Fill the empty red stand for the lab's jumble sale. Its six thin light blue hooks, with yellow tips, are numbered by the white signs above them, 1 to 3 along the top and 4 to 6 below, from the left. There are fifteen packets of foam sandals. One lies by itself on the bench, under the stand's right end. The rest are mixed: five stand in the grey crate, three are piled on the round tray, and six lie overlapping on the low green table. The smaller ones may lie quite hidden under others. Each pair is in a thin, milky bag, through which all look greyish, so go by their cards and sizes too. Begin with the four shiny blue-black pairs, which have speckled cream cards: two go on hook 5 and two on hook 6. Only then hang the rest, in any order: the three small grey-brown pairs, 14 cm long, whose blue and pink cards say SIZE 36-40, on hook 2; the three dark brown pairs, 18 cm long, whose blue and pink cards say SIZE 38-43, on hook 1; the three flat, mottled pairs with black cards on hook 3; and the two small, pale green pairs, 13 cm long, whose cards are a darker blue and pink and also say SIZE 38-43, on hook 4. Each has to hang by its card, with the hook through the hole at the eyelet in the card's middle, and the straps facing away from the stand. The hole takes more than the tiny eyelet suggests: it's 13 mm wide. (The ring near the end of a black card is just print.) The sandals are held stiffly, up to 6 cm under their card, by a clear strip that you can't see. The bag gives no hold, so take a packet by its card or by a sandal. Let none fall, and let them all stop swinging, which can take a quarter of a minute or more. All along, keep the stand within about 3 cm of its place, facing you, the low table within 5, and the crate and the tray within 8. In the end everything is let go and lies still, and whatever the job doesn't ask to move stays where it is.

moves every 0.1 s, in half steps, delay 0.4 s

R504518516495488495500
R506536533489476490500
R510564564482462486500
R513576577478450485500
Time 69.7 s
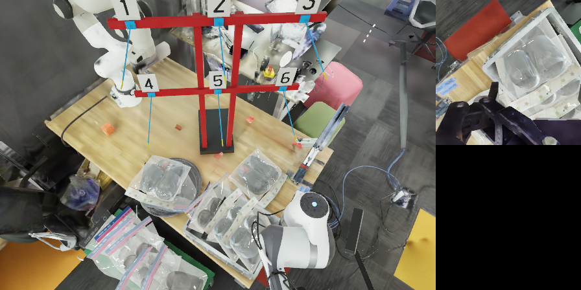C560 R560751306499600502404500472089e556682186

R516580581478442487500
R514578579479440491500
R513574575480440495465
R512574573479440499465
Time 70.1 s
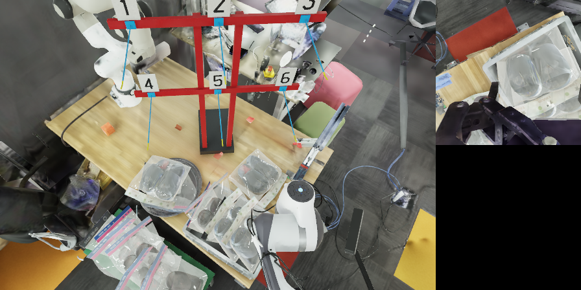C560 R562763315509599491415503447089e554680201

R510574574481438505468
R507572570482438509478
R507572568484440510488
R505572569484440512500
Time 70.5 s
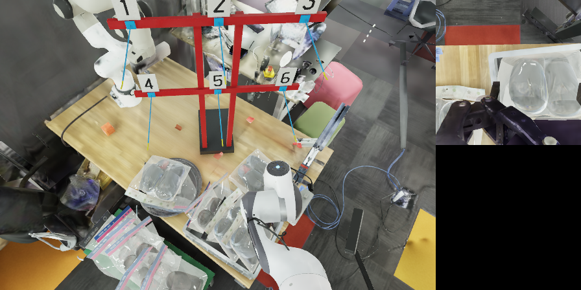C560 R564780331520596482448495415076e549680226

R505574569485440516500
R505574571486440518500
R507576570489440521500
R506576573491440523500
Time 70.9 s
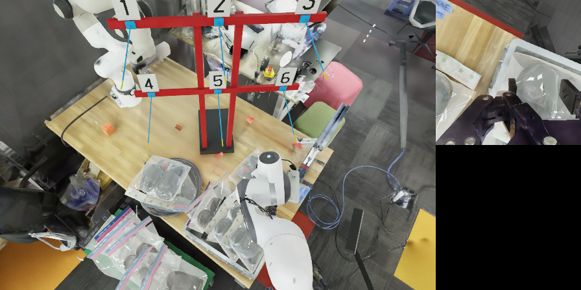C560 R566796344522595480492481402054e544687247

R508578574497442528500
R507578577499444529500
R516576579509458537500
R520572580515470544500
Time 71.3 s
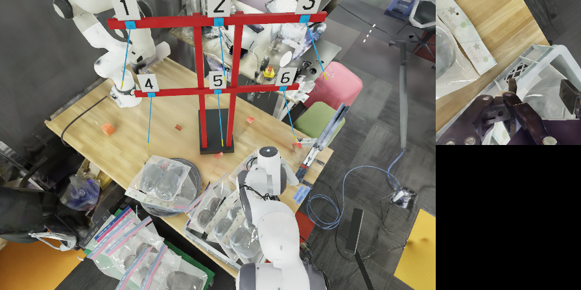C560 R567812358518596480539475411054e544697263

R515558544511486528500
R502550510502498508500
R479526497
R490506500
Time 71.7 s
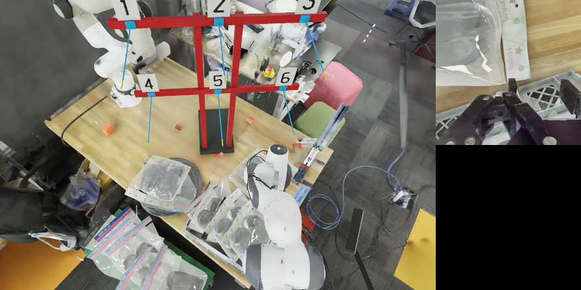C560 R570829374498599489570493429054e550708274

R510496500
R506496500
R494498501
hold
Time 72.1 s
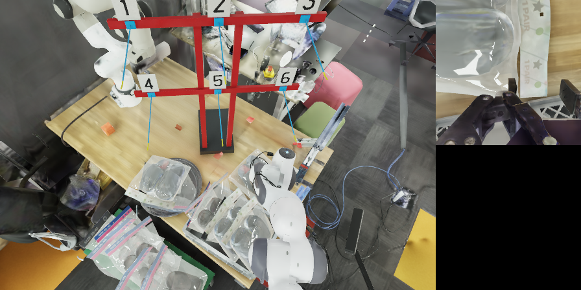C560 R570836375495599489571496429054e554713278

hold
hold
hold
hold
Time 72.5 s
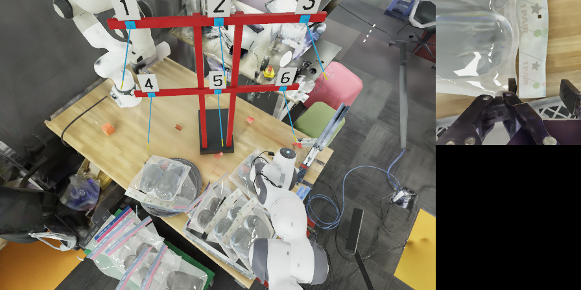C560 R570835375495599490571496430054e554713278

hold
R503528495501498504500
R504554493503496505500
R504582493506498507500
R499586494505498505500
R493564496e528528514
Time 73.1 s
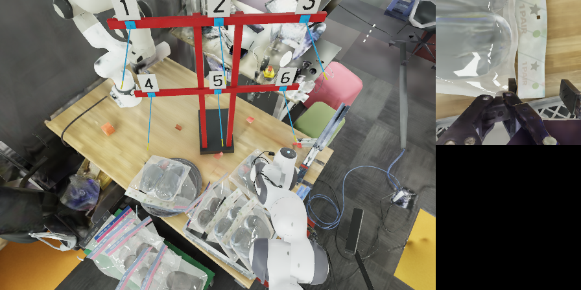C560 R570836375494599489571497430054e555714278

R496546499e529522507
R500526500
R500524498
R494516501
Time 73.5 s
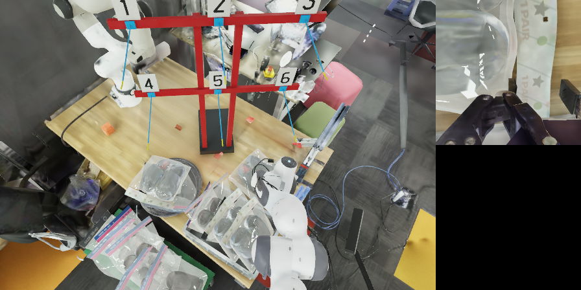C560 R570853373491599491573501432054e557719281

R499506502
hold
hold
hold
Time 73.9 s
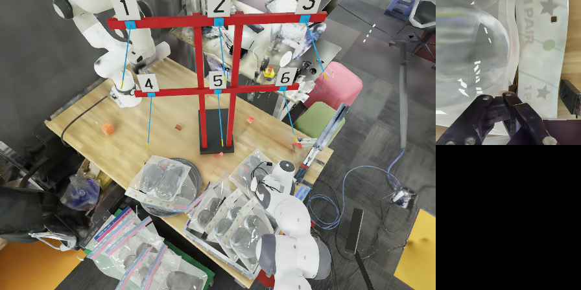C560 R570857372491599492573501431054e560722282

R500500500500500500460
R500500500500500500460
R500500500500500500460
R500500500500500500460
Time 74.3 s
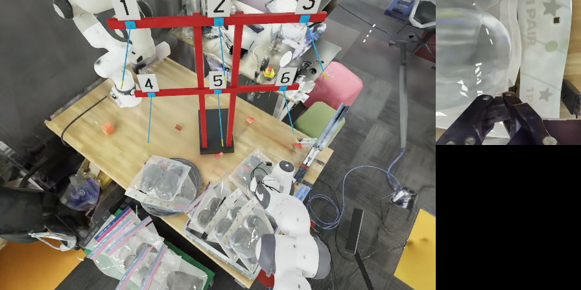C560 R570857373491599492573501431054e560722282

R500500500500500500460
R500500500500500500460
hold
hold
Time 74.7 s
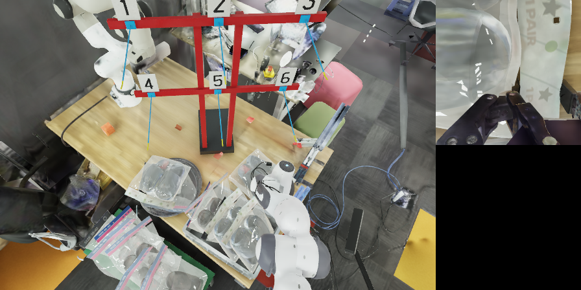C560 R570857373491599492573501431048e560722282

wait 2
R500478500
R500458500
R500428500
R500418500
R500434498e516466475
R500454500e520478481
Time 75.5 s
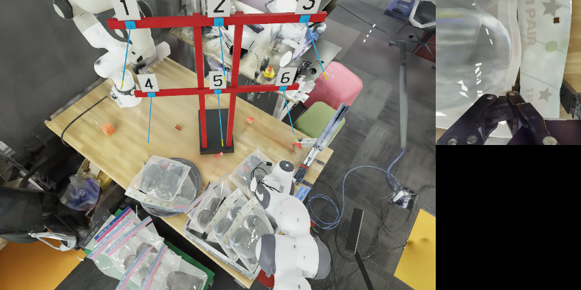C560 R570854373491599492573501431048e560720281

R502482500
R502494501
R496500501
hold
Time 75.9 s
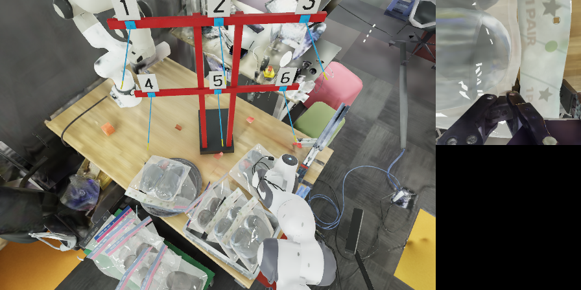C560 R570840372491599492573501431048e560714277

R501498504
R501498504
hold
hold
